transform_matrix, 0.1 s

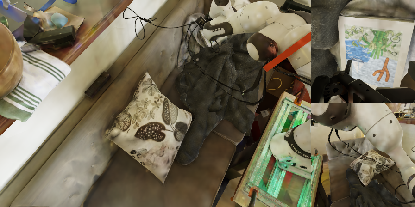R 605 -556 209, 11 -40 -91, 91 -32 24, 87. Camera 340 496 1188, 25 -37 -89, -83 -55 0
matrix: 0.390 0.915 0.105 0.605 0.860 -0.321 -0.397 -0.556 -0.329 0.245 -0.912 0.209; gripper: 0.087

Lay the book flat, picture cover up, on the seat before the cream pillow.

matrix: 0.373 0.919 0.127 0.619 0.865 -0.295 -0.407 -0.571 -0.336 0.261 -0.905 0.190
